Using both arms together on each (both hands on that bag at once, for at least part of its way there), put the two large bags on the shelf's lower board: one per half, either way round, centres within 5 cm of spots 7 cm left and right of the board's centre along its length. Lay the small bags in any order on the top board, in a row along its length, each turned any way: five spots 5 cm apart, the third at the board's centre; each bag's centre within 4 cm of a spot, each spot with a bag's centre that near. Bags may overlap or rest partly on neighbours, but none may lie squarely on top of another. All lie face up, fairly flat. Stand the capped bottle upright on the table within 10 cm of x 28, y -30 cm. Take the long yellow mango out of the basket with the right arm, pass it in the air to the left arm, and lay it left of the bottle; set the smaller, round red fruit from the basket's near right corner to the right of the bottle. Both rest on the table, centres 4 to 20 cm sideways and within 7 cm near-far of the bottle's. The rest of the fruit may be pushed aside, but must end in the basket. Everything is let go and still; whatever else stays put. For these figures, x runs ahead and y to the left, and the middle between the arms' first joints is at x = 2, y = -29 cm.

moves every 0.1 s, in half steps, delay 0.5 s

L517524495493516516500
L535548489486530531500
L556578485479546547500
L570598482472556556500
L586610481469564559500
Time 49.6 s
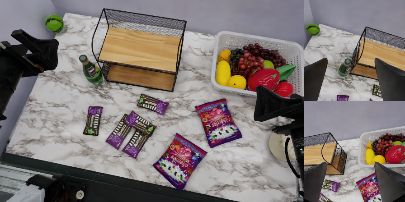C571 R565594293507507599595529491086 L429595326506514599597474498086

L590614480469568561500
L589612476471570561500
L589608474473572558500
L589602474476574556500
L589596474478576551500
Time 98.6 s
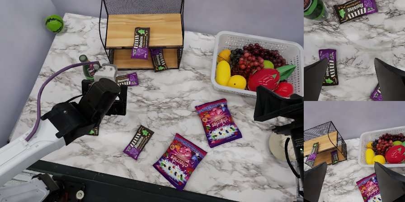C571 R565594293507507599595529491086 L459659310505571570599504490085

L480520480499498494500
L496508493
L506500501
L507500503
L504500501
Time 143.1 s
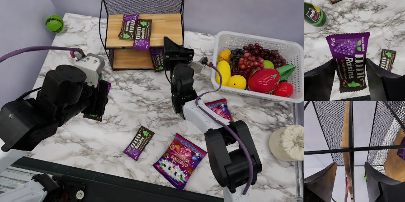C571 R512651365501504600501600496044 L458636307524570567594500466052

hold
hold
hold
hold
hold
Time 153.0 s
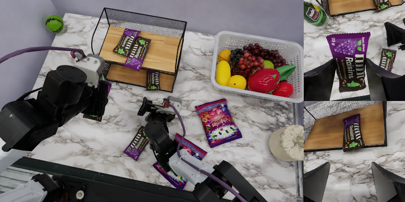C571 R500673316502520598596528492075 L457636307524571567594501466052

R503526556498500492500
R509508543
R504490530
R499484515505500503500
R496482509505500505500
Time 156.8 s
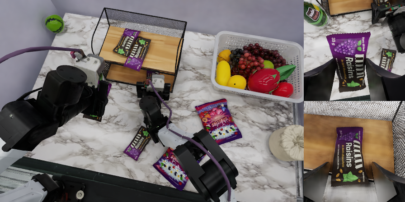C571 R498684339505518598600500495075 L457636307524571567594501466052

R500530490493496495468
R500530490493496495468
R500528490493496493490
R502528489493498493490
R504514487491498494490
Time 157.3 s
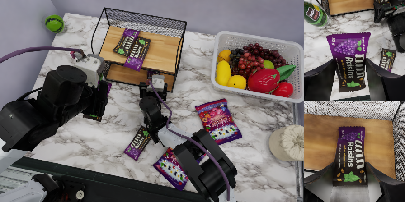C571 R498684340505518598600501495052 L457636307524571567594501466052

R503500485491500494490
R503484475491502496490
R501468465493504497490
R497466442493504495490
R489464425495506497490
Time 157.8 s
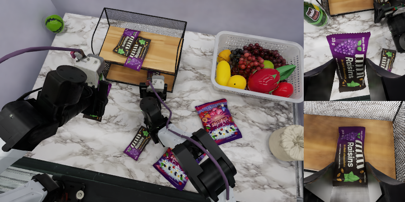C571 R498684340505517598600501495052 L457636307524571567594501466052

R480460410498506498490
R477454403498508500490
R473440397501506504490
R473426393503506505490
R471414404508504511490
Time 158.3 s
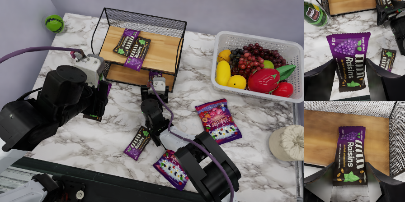C571 R500684335505520598600498495052 L457636307524571567594501466052

R468404421513504516490
R479412455516506517490
R492430481513510516490
R500444498513510514490
R500448502511510512490
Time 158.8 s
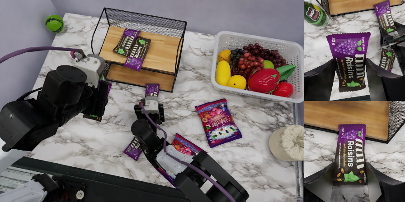C571 R495684314504526596600491498052 L457636307524571567594501466052

R498448502511508512490
R496446503511508514490
R495448503511506512490
R495456503508504511490
R492474502505502507490
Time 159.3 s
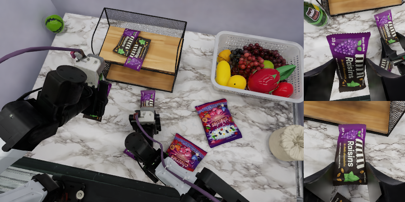C571 R492679306502525597600492500052 L457636307524571567594501466052

R495490503
R495500503
R495500503
R495500503
R495500503
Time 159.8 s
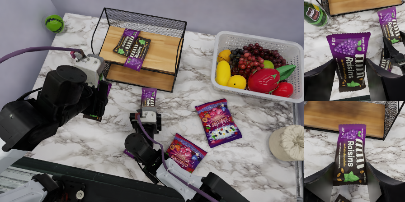C571 R493673306505521598600496496052 L457636307524571567594501466052

R495500503
R495500503
R496502503
R498504500
R498506500
R498506500
R498506500 L482498500498502502490
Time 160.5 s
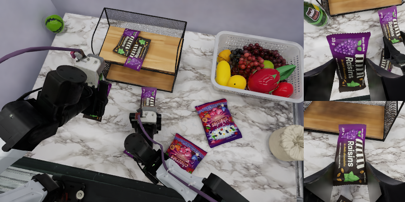C571 R492672306505520598600498495052 L457636307524571567594501466052

R498506500 L465498499496504503490
R512494487492504491490 L441494501
R526482475482510483490 L425492503500500502490
R527438470483512485490 L417492504500496502490
R525388471488514492490 L421496503498496502490
R520352480496512499490 L428498508498494502490
R519352484498512498490 L434502509498494502490
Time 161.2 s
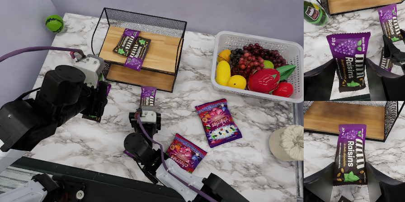C571 R492672307505520598600498495052 L456636306524571566594500465052

R523370491495512495490 L458504504
R524386497495514493490 L478504500
R529414523493522493490 L493504497
R534434546493530493490 L496506499
R541470571491538494490 L494506499
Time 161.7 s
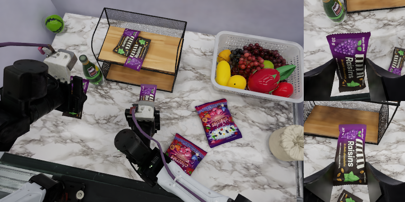C571 R491656304508525597600496493052 L441633308520570568596500472052

R548516586486544489490 L494504501
R551544594483542487490 L494504501
R547542595486538489490 L496502501
R548524586491528494490
R548512578495522497490
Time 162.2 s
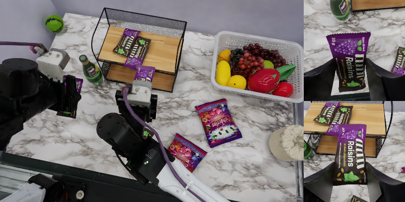C571 R488631309514523596599502485052 L437633308519570568596500473052

R558512568495516495490
R558518564495512495490
R557526560495508493490
R554530557493506493490
R538522539495504493490
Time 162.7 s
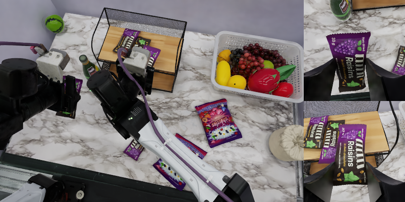C571 R491634330532527591594500467052 L437633308519571568596501472052

R525508526
R514498511
R511494506
R509494506
R511496506
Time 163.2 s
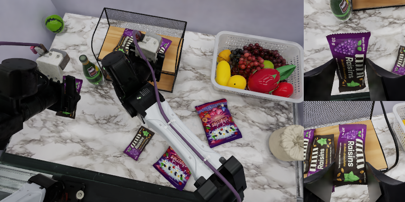C571 R499638341539528588591499460052 L437633308519571568596501472052

R509496504
R509496504
R509496504
R507498503
R504498501
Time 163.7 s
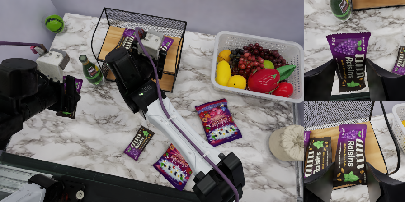C571 R500639343539529587591498460052 L437633308519571568596501472052

hold
hold
hold
R504506507502500502490
R507512517503498504490
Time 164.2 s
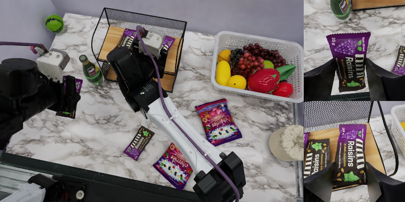C571 R501638343540528587591497459052 L437633308519571568596501472052

R515522524
R521538524
R522552518
R517560513495500495490
R509562504493500495490
R504562499493500493490
R501556496491500494490
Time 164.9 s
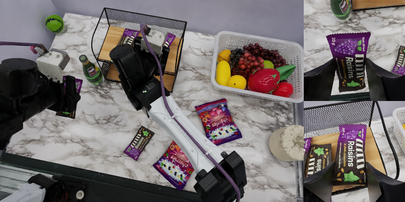C571 R502637346539527588591501459052 L437633308519571568596501472052

R503550495491500494490
R503542495493500495516
R503536495493500495516
R503536495493500495514
R505536493493500495500
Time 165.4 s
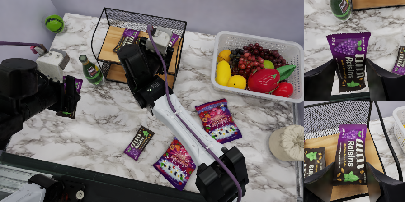C571 R505641349540526588591501459052 L437633308519571568596501472052

R503534493493500495500
R503528495493500495500
R500512500
R500504500
hold
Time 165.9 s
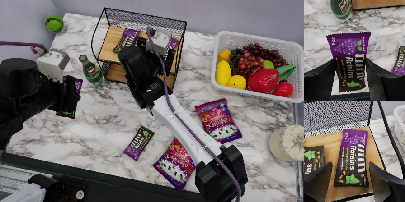C571 R505643349540527588591501459066 L437633308519571568596501472052

R499488486
R497474472495504497500
R491460453495506497500
R487444435498508498500
R466436401
R446426372500500500500
R439410357505492503460
R447400356508484509460
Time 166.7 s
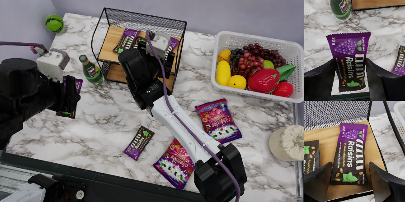C571 R506647348541528587591498458066 L437633308519571568596501472052

R519404368505482507460
R583414384503480505472
R633428398499476504477
R647428420499474506492
R644434433498470509500
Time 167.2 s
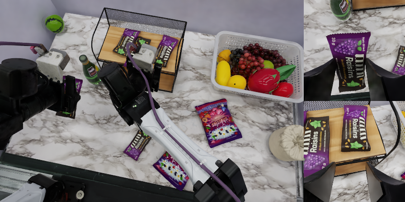C571 R496643331538531587592494462041 L437633308519571568596501472052

R634448435495464507500
R619460432493456505500
R612468429493452505500
R608466428495450505500
R608470426495448505500
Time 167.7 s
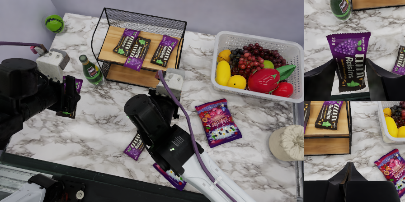C571 R515633308527536589596492474000 L437633308519571568596501472052

R610472429495456503500
R611472433496464503500
R595478446496476501500
R581474457500484500500
R532468475504482501500
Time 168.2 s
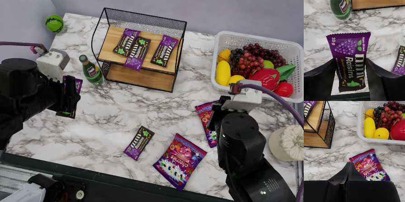C571 R546624296512538592599498488000 L437633308519571568596501472052

R496460489508480500500
R475462499510480498500
R476466501510484498500
R482466502510490498500
R486466501510492498500
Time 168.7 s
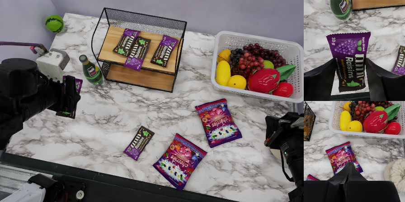C571 R576623285510543590599500489000 L437633308519571568596501472052

R488468500508494498500
R490476500506496499500
R494488499
R495498497
hold
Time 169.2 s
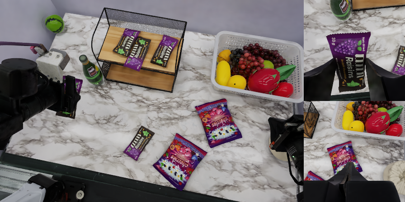C571 R575621284504542591600501495000 L437633308519571568596501472052

hold
hold
hold
R500504502
R500504502
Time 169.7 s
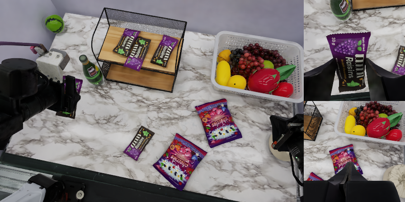C571 R574617285502539592600501497000 L437633308519571568596501472052

hold
R502504502
R504504501
R504504501
R504504501 L525492511506496499490
R504504499 L550482525509492496490
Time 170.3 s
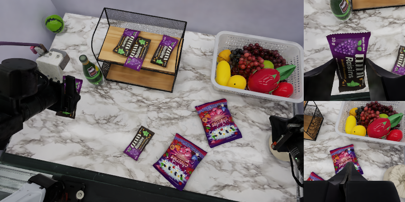C571 R574617284502539592600500498000 L437633308519571568596501472052

R502504500 L598474533513496495490
R502504500 L641468541515504493490
L662460547518508490490
L667454548520508490490
L660456556518506488490
L657460563516508491490
L632470578513504491490
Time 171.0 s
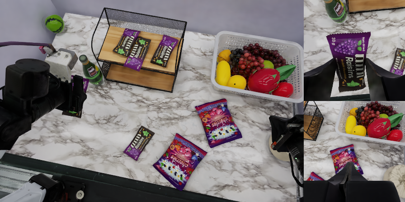C571 R574617284502539592600500498000 L444633309520570569596502471052

L611480588509504494490
L585488599507500495490
L570492606505500497490
L560496608
L551500614504500497490
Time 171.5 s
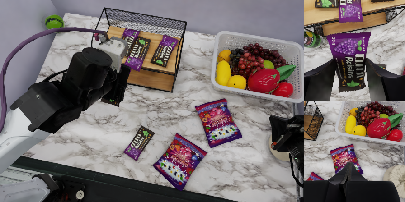C571 R574617284502539592600500498000 L475629318528565571592502461052

L541510596
L535522575
L530526557496504503490
L529524551498504502490
L519516535
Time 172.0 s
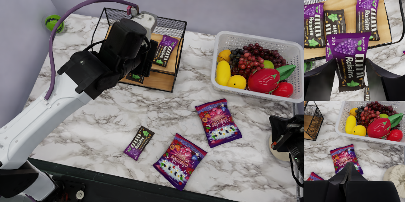C571 R574617284502539592600500498000 L491629338530561573592501462052

L509512516
L502508502
hold
L504500501
L504504501
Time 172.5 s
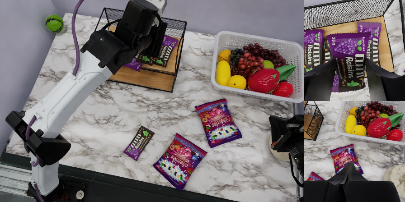C571 R574618284502539592600501498000 L498631353530560575593500463052

L502508502
L500508500
L500504500
hold
hold
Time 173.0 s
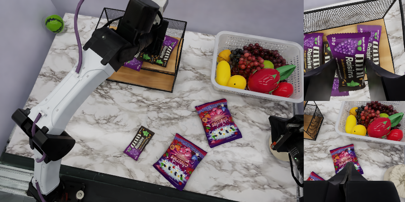C571 R574618284502539592600501498000 L498632354530560574592501462052

hold
L506508509504500497490
L510518518505500495490
L513534522
L511542524504500497490
L511536522
L511528522
L510536518502500498490
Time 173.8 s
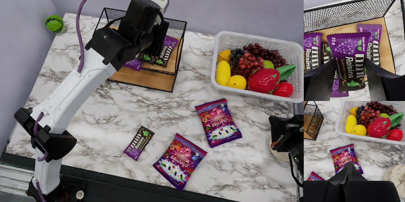C571 R574618284502539592600501498000 L499633355530561573592501461052

L507546515
L502544512
L502544508
L501536504495498505516
L501534504495498505516
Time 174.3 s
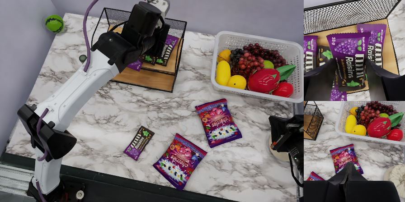C571 R574618284502539592600501498000 L500639357531560574592500461052

L499534504495498505515
L498524502
L498506498
L498504498
L498504498
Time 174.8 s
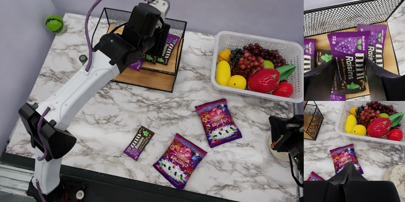C571 R574618284502539592600501498000 L501641359532559574592500461059

L498504498
L498504498
L491492487498500502500
L486480478495500505500
L487462474498500502500
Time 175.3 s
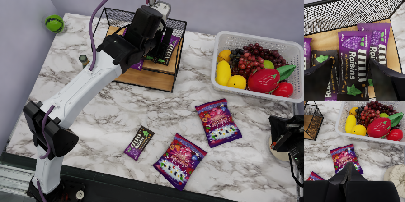C571 R574618284502539592600501498000 L501644359531560574592500461067

L486442472500500500500
L489444476
L490444480
L495446485
L495446487505500495500
L497444486507500495500
L498444488507500495500
L498446490507500495500
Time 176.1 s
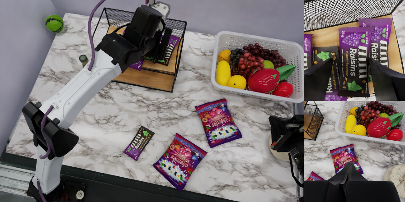C571 R574618284502539592600501498000 L500644358529563572592501461067

L497450495507498495500
L500462500507498495500
L502484500
L504504501
L506514501
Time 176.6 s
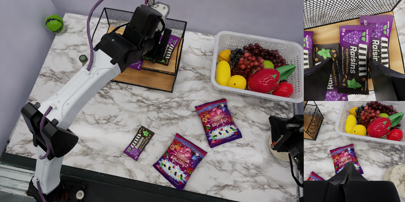C571 R574618284502539592600501498000 L499643356529564571592502461067

L506516501
L506516501
L506516501
L506516501
L504514501
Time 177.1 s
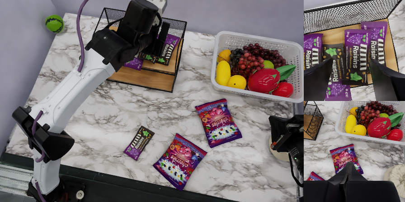C571 R574618284502539592600501498000 L498635356530560574593501462067

L504514501
L504514501
L506510489493500477500
L507506474489498455500
L486512458486496452500
L469480457492494451500
L472474471496496460500
L482494489499496474500
L494516501497498484500
L493534497496500493500
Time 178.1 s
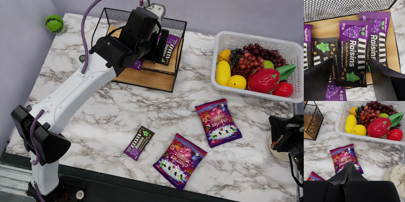C571 R574618284502539592600501498000 L498643353532563571593494464067

L491530494493502497500
L488528490492502500500
L489532498488502502500
L491532506487502505500
L493532514487502505500
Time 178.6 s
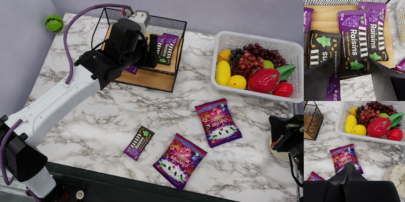C571 R574618284502539592600501498000 L495643348540557572592477467067

L494532522487502505500
L493538524483502507500
L485544519482502510500
L484520513483500507500
L484496509487500507500
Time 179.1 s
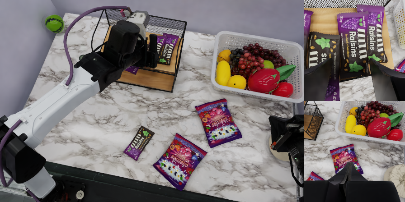C571 R574618284502539592600501498000 L495643349541555573591475467067

L481470498493500504500
L480450490500498498500
L462462444498498498500
L446468401498498500500
L432468365
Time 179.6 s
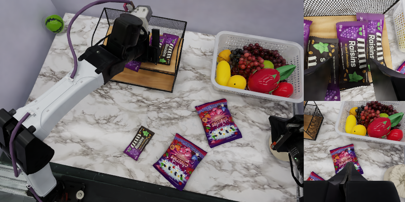C571 R574618284502539592600501498000 L497643353541556572591475467067

L436466354502498500500
L456482358504502501518
L463504367505504505518
L472540371502508512513
L477562376499510516500
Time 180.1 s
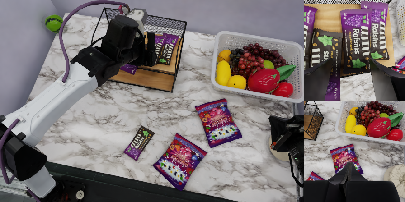C571 R574618284502539592600501498000 L491642345539560569592476469067

L485578383498510519500
L490586386498510521500
L490590388498512521500
L492590387498512521500
L491586392498512521500
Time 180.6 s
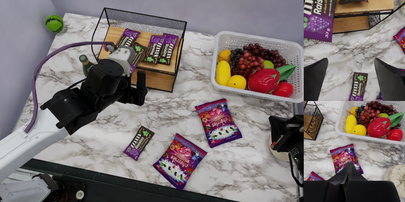C571 R574618284502539592600501498000 L483644315540563567591480465085

L493584393498514521500
L491568414499512516500
L491556433499510515500
L492532469500502508500
L492518491501498506500
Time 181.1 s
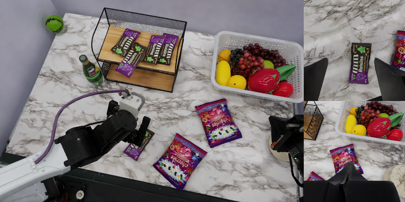C571 R574618284502539592600501498000 L483664289537572558588492453085

L491512504503496505500
L489512504501496506500
L488514502502496508500
L488514502500498508500
L488512500499498506500
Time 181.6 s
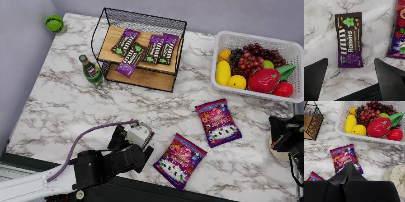C571 R574618284502539592600501498000 L483675272537577553583499444085

L490508500
L492504500
L494502501
L496500501
L496500501
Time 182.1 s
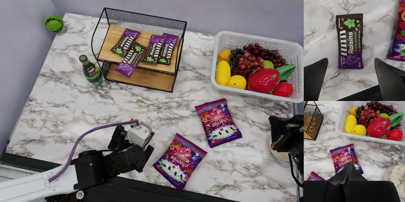C571 R574618284502539592600501498000 L483676273536576554584499446085

L496500501
hold
hold
hold
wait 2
L520510517503502495500
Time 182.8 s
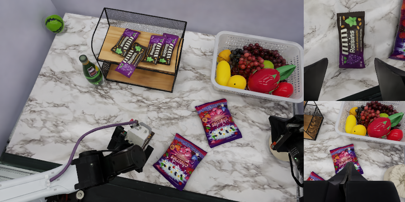C571 R574618284502539592600501498000 L482677273534577554584501446085

L540520535504502491500
L547538544505502493500
L546548548503502493500
L537544533503504493500
L531538520502506491500
L518528507502506491500
L506526499503506493500
